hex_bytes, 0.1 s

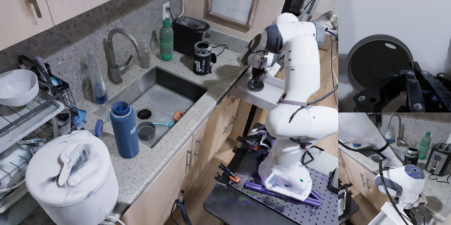R 527 1037 1244, 0 100 -2, -58 -2 -82, 6. Camera 1095, 0 71 70, 100 0 0

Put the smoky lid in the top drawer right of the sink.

8007FC834800800800FFC
